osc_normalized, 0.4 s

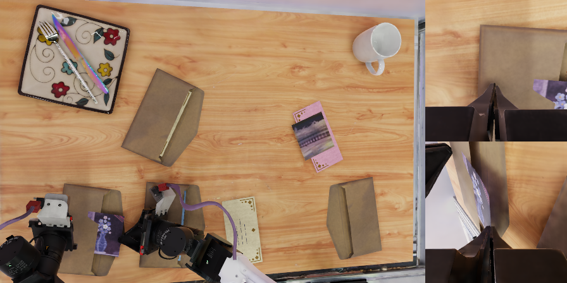R 197 264 27, 13 83 -54, -5 -54 -84, 2. L 253 396 28, 59 -7 -80, -10 -100 1, 0. Camera 448 204 857, -2 -18 -98, 1 -98 18

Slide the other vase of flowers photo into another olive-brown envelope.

[0.031, 0.212, -0.022, 0.019, 0.000, 0.003, 1.00, 0.000, 0.000, 0.000, 0.000, 0.000, 0.000, 1.00]
